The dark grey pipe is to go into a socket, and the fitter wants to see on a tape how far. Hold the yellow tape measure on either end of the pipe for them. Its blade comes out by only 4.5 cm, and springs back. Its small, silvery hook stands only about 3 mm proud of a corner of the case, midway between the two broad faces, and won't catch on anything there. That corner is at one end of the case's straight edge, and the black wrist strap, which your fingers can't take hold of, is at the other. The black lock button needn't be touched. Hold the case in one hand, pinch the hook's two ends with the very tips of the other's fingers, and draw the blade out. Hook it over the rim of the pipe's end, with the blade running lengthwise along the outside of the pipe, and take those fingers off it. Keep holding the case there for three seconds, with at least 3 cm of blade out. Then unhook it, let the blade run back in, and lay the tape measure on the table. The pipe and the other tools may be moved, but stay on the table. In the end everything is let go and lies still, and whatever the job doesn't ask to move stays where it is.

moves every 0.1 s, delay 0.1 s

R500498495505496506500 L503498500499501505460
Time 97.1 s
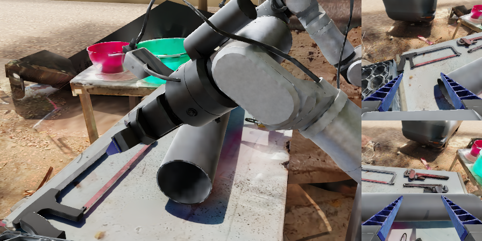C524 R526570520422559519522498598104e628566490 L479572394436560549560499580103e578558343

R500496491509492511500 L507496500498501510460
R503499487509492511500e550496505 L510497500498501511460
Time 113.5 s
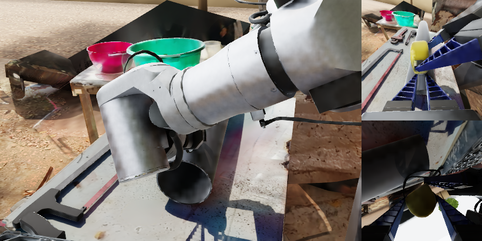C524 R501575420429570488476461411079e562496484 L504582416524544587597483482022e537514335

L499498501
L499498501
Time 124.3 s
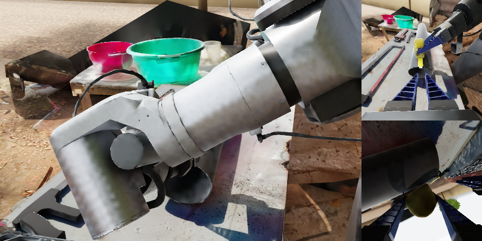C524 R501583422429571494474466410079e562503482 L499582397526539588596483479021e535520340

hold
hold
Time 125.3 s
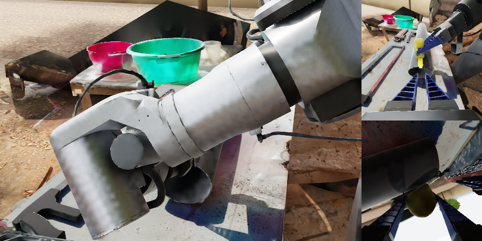C524 R501583422429571494474466410079e562503482 L499582397526539588596483479021e535520340

hold
hold
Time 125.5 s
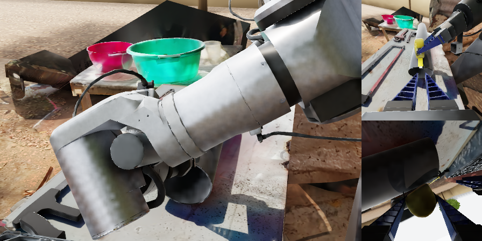C524 R501583422429571494474466410079e562503482 L499582397526539588596483479021e535520340

hold
hold
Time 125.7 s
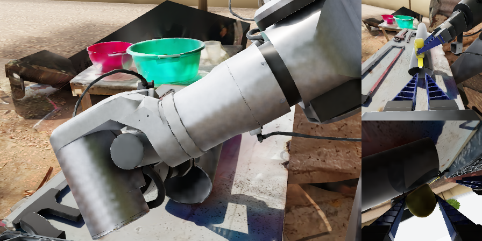C524 R501583422429571494474466410079e562503482 L499582397526539588596483479021e535520340

hold
hold
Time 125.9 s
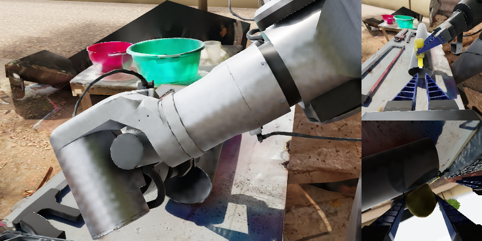C524 R501582422429571494474466410079e562503482 L499582397526539588596483479021e535520340

R500499500
R500497500
R500494500
R500492501
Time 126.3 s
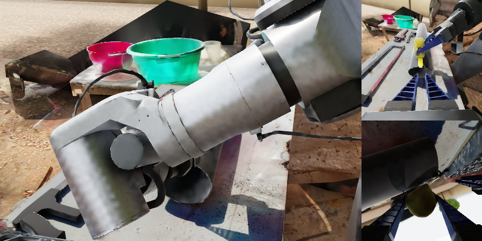C524 R501581422429570494474466410079e562502482 L499582397526539588596483479021e535520340

R503488505499503498490
R506485508496504496490
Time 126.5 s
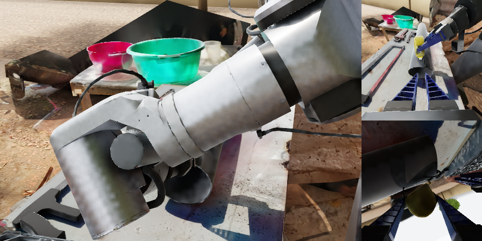C524 R501579423430571495472466410079e562501483 L499582397526539588596483479021e535520340

R509485513492507494490
R514489520489511492490
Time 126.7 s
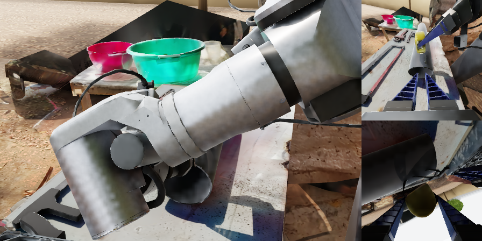C524 R503576426433574494466462414079e562499487 L499582397526539588596483479021e535520340

R517493522488512491490
R519497523488511491490e506488529
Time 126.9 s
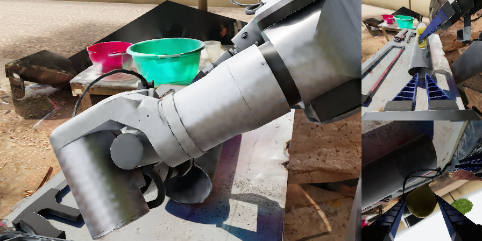C524 R506574431437577494456458421079e563497493 L499582397526539588596483479021e535520340

R519498523488511491490e508487530
R519497524488510491490
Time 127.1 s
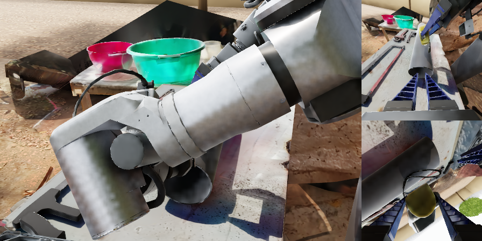C524 R509573436441580492447454429079e565495500 L499582397526539588596483479021e535520340

R521499524487511491490
R522501525488512490490
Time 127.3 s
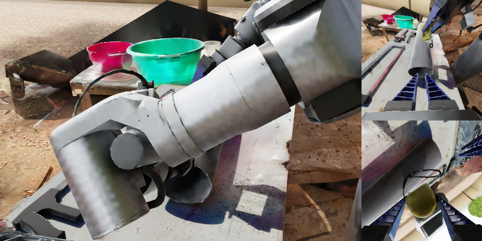C524 R513573441445583489439451438079e567494506 L499582397526539588596483479021e535520340

R523502524488511490490
R522502525487511491490
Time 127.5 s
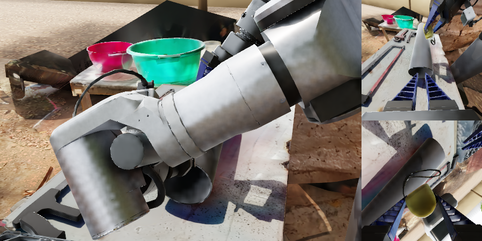C524 R518573447450585486430451448079e571494514 L499582397526539588596483479021e535520340

R524504526488511491490
R525504526488511491490
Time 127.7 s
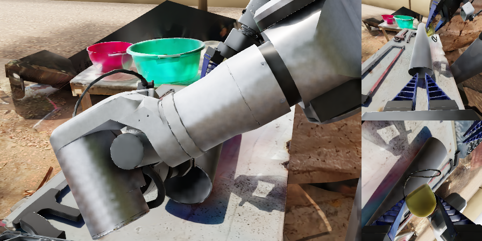C524 R522573453454587483423451459079e576494521 L499582397526539588596483479021e535520340

R516503514492506494490
R515504515493507494490
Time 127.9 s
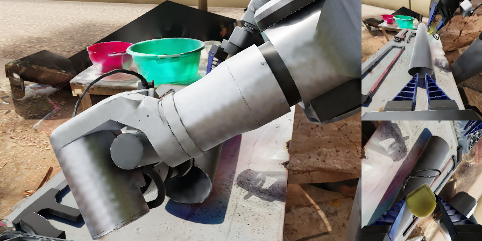C524 R526574457457588480419452466079e581494527 L499582397526539588596483479021e535520340

R521505520490509492490
R516505517493507494490
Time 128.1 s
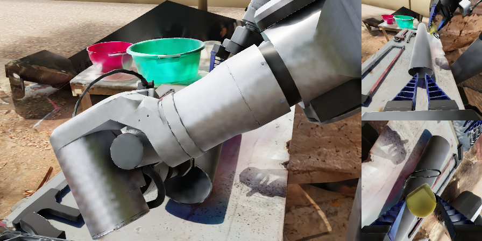C524 R529575461460589477414455475079e585494530 L499582397526539588596483479021e535520340

R516506515492507495490
R521507520489509493490
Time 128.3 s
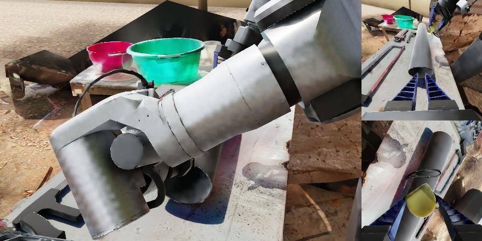C524 R533576465462589473411457483079e593494536 L499582397526539588596483479021e535520340

R518507519493507493490
R517506516493507494490
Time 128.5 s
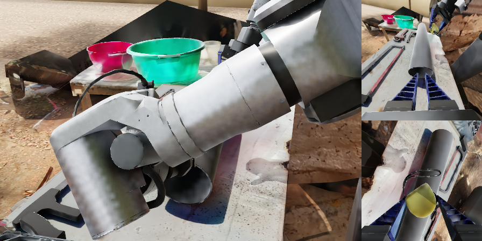C524 R537577469465589471409460490079e598493539 L499582397526539588596483479021e535520340

R521508520490509493490
R518510519492508494490
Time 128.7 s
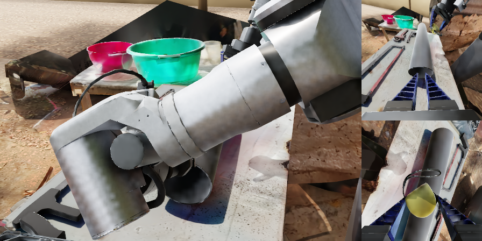C524 R540578474466588467407464498079e604493542 L499582397526539588596483479021e535520340

R518510517492507494490
R522512520490508493490
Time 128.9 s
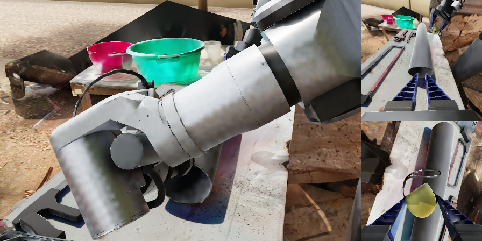C524 R543579476468588464406467502079e609492544 L499582397526539588596483479021e535520340

R518512521493509494490
R518513520493508494490
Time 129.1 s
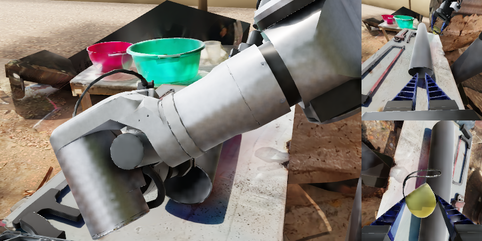C524 R547582481469587462405471511079e614492546 L499582397526539588596483479021e535520340

R520515521491508493490
R519516523492509493490
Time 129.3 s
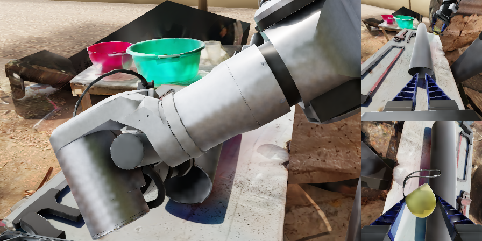C524 R551585485471586457404476517079e619491546 L499582397526539588596483479021e535520340

R517517520492509494490
R518521521492509494490
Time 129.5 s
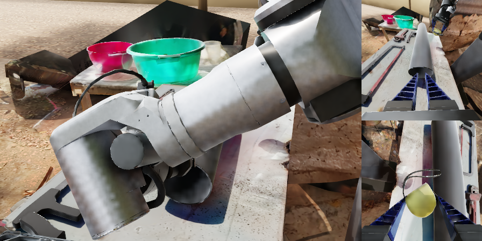C524 R555589490472584453405482525079e624492547 L499582397526539588596483479021e535520340

R520523524492509493490
R518525522493508494490
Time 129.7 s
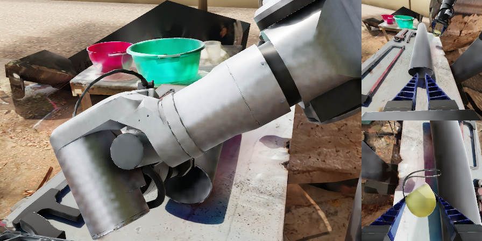C524 R559593495473582450406488531079e627493548 L499582397526539588596483479021e535520340

R515527521494508495490
R516528519494508495490
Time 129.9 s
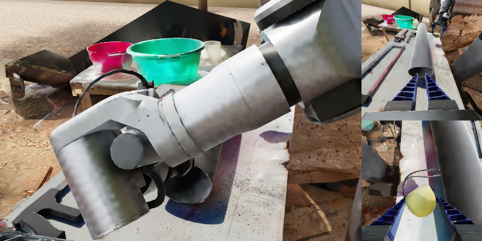C524 R562598498474581448406491534079e628495548 L499582397526539588596483479021e535520340

R510518511496505496490
R507519509497504497490
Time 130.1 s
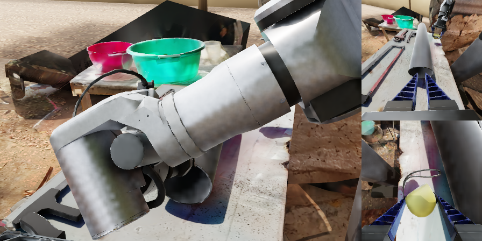C524 R564602501474581447408495538079e629497548 L499582397526539588596483479021e535520340

R506523508496503498490
R508525509497503497490
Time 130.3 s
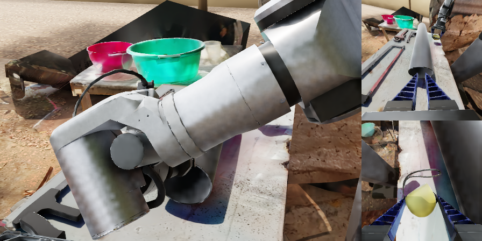C524 R565606503474580445408497540079e629500548 L499582397526539588596483479021e535520340

R504519505498503498490
R502512502
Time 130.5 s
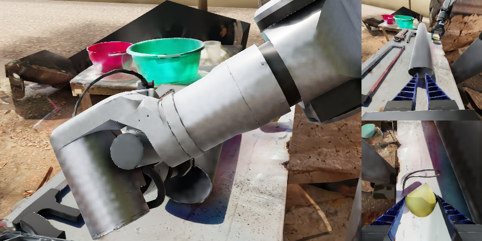C524 R566610504474579445409499541079e629503548 L499582397526539588596483479021e535520340

R502509501
R500505500
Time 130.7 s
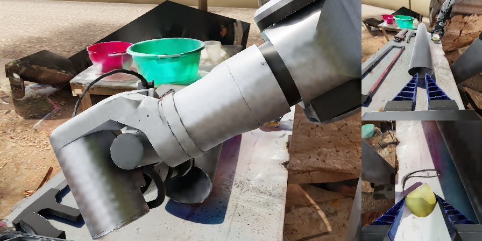C524 R566612505474579445409499542079e629504547 L499582397526539588596483479021e535520340

R500503499
R500502499499501499517
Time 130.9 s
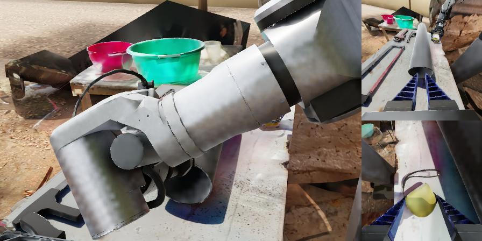C524 R566613505474579445409499542079e629504547 L499582397526539588596483479021e535520340

R501501498499501499517
R501500498499501500514
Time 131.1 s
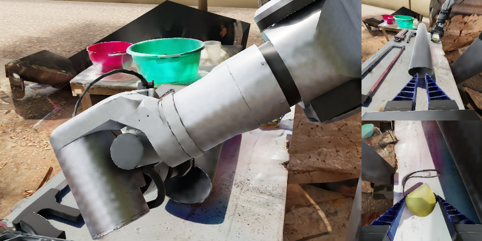C524 R566613505474579445409500542094e628505547 L499582397526539588596483479021e535520340

R501500498
hold
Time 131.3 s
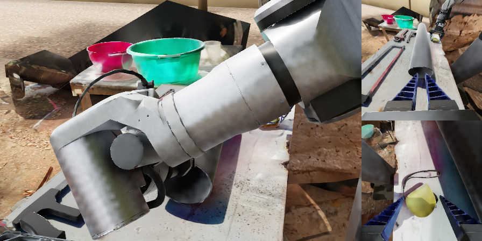C524 R566613505474579445409500542095e629505547 L499582397526539588596483479021e535520340

hold
hold
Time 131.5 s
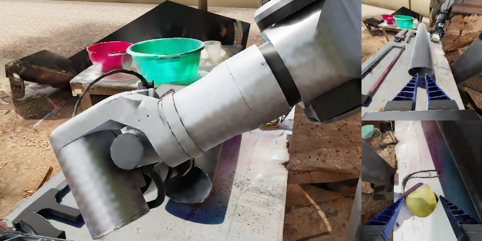C524 R566613505474579444410500543095e629504547 L499582397526539588596483479021e535520340

R501494502
R502487504
R503472508
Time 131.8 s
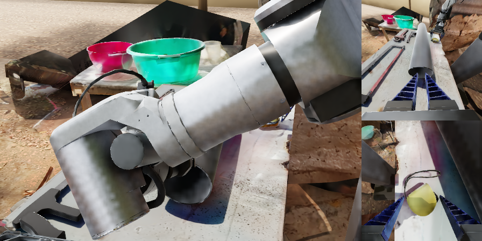C524 R567611506474579445410500543095e630502548 L499582397526539588596483479021e535520340

R504460511
R503456513
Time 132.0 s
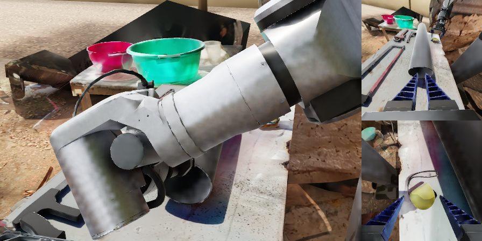C524 R569600509474579445410500543095e634495548 L499582397526539588596483479021e535520340

R504457512
R502474507
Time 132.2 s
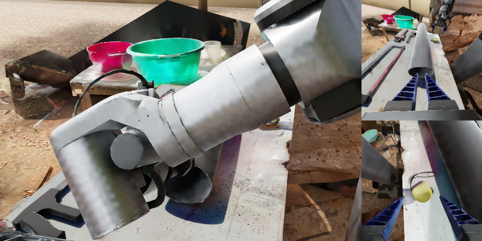C524 R570594511474579444410500543095e636491547 L499582397526539588596483479021e535520340

R499492502
hold
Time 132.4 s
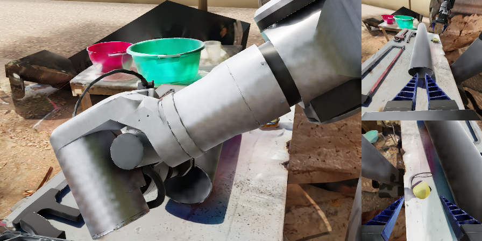C524 R570592511473579445410500543095e638489547 L499582397526539588596483479021e535520340

hold
hold
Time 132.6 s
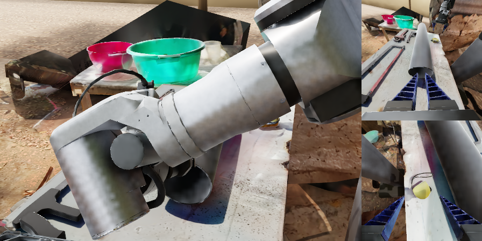C524 R570592511474579445410500543095e638489547 L499582397526539588596483479021e535520340

hold
hold
